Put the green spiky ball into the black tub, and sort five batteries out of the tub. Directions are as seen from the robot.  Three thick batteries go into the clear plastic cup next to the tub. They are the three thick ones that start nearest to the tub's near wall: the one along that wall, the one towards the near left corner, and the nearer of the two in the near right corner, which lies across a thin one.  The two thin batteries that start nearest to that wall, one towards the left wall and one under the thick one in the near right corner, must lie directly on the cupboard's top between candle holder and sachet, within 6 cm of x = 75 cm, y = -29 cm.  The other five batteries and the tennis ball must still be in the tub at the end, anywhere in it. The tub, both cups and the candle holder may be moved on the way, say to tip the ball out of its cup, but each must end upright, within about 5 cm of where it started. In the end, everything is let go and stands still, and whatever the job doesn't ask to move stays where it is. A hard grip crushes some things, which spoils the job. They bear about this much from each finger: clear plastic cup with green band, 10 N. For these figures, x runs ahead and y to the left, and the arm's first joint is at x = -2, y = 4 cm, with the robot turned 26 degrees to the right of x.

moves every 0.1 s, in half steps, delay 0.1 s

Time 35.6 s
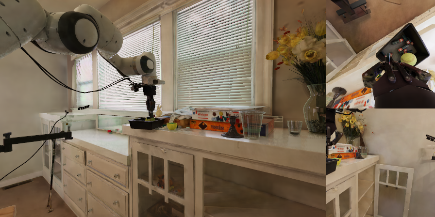C502 R485520478504600505468496595013e430452366

R565472445501496492490
R570480436501496492490
R574484431502494490490
R555486441503496491490
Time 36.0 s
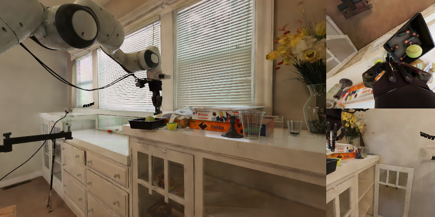C502 R495517473507600505467497594013e432449363

R553486441503496491490
R555484437503494491490
R563484431504494489490
R551486440503496491490
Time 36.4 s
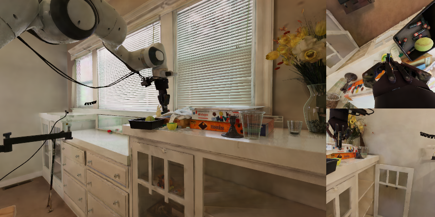C502 R507515465512599507466498594013e433446359

R552486438503496491490
R555486437503494491490
R562486433504494489490
R549488441503496491490
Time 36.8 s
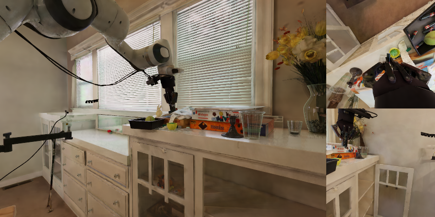C502 R515513459516598508465498594013e434443355

R551488440503496491490
R554486439503494491490
R562484435504494489490
R548486443503494491490
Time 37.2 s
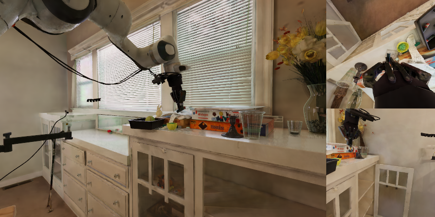C502 R527511451521597509464499593013e436441351

R551486440503496491490
R553486441504496489490
R562486435504494489490
R548488443503494491490
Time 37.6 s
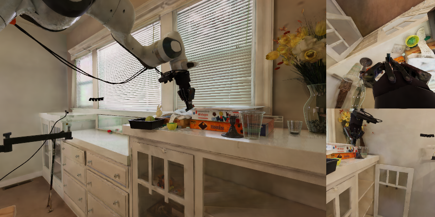C502 R537509444526596511463500593013e437440348

R551488442503494491490
R553486442503496491490
R560484439504496489490
R547488447503496491490
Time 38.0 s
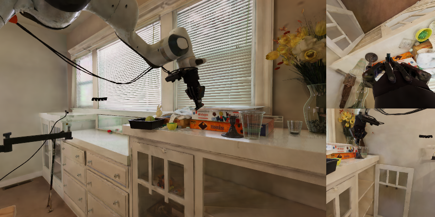C502 R547507436530595512462501592013e439439346

R549488446503494491490
R552486444505494491490
R560484439506494489490
R548488449505496491490
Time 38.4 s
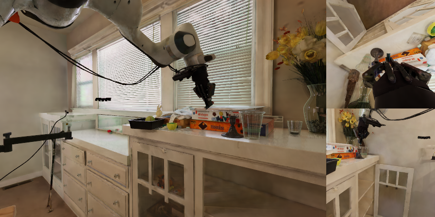C502 R556505429535593512461502592013e441439343

R551488448505496491490
R554488451505494491490
R564488446508494490490
R552490455507496492490
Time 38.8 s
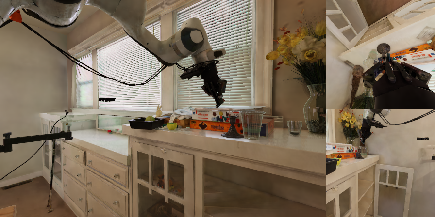C502 R565503421539591513460504591013e443439341

R558492457509496493490
R564494459509494493490
R572492458510494491490
R563494465509496493490
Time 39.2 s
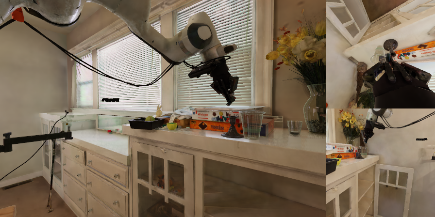C502 R574501413543589514459505591013e446440339

R570500472508496495490
R569502480508496495490
R571504485508496495490
R567506486508496495490
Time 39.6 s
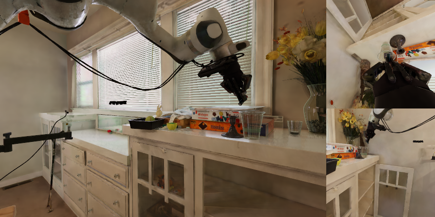C502 R582501408545588515459506591013e449443337

R556506492508496496490
R548506496508496496490
R540504500507498498490
R535504502506498500490
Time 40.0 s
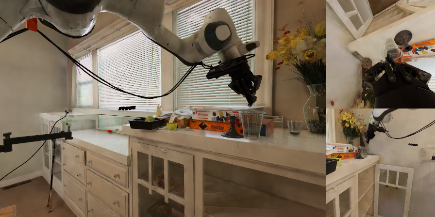C502 R589502406547587516458506590013e453449338

R532504501508498501490
R528504499508498501490
R527506497506498502490
R527506495506498502490
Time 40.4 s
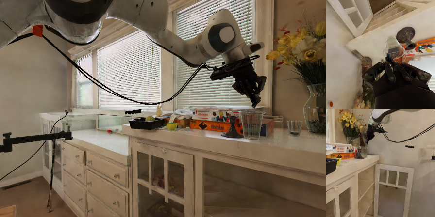C502 R593503406548586516458506590013e456452339

R522504497506498502490
R518502498506498502490
R511502498506498502490
R509500499506498502490
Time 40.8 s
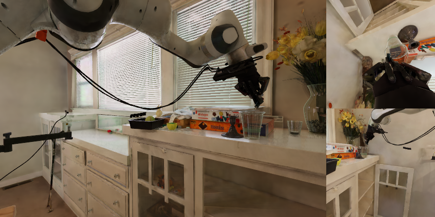C502 R595504406548586516458506590013e458456339

R507500498506498502490
R505500498506498502490
R503500497506498502490
hold
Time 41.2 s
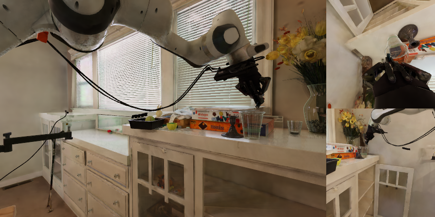C502 R596504406547586518457505590013e458456339

hold
hold
R498500506
R499500504
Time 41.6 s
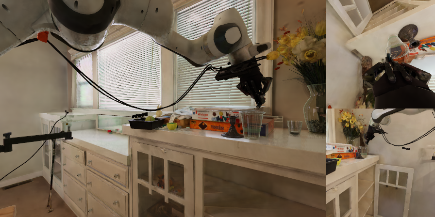C502 R596504405547586519457504590013e458456339

hold
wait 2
R487502512497502501490
R476504525496502505490
R474518531495502507490
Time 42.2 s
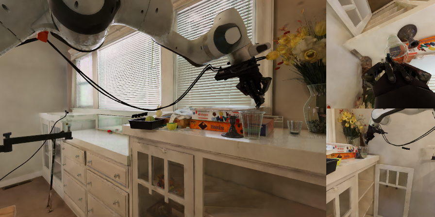C502 R595504406546587519457503590013e458457339

R476532532495502507490
R490548522496504505490
R500554511497506503490
R507548505497508501490
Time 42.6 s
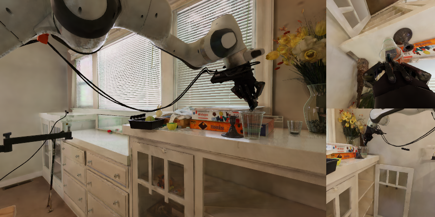C502 R592510411543589519454503589013e458458341

R509540503498508499490
R511530504499508497490
R511522504499506497490
R511516504499506496490
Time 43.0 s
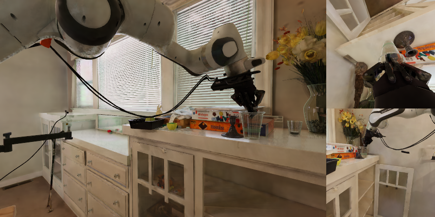C502 R592515411541589518454503589013e459461341

R511514504499506496490
R512514502499506496490
R510516502499506497490
R510516502499506496490
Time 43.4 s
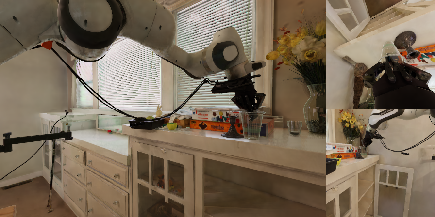C502 R593519411541589518454503589013e460462342

R510510502499506496490
R508504501499506496490
R506500500499506497490
R506498500499506497490
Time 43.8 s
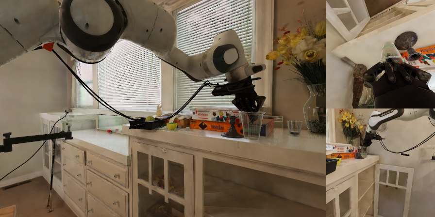C502 R593520412541589518454503589013e461463342

R506498500499506497490
R506498500499506497490
R504500499497506497490
R503500499497506497490
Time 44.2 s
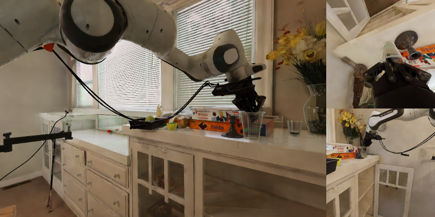C502 R594520412542589518456503590013e461464342

hold
hold
R503498497
R504498495
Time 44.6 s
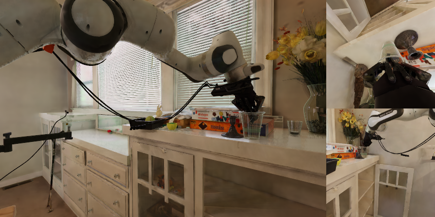C502 R594520412543589516457504590013e460464343

R503500497
hold
hold
hold
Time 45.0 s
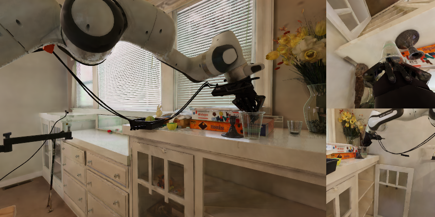C502 R594520411544589516458505590013e460464343

R500500500500500500514
R500500500502500501508
R500500500502500501508
hold
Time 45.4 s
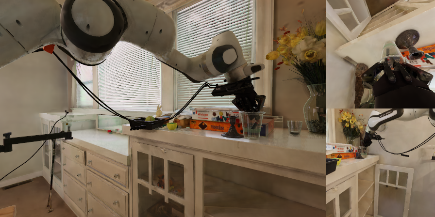C502 R594520412544588516458505590021e460464343

hold
hold
hold
hold
